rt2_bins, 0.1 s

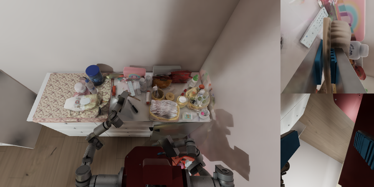R 200 -47 -7, -9 68 -72, -77 -51 -38, 74. L 613 187 132, 81 -24 -53, 44 -33 83, 8. Camera 76 50 1128, 48 3 -88, 1 -100 -2

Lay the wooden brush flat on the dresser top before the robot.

0 128 128 128 128 128 128 0 120 149 113 122 135 142 255
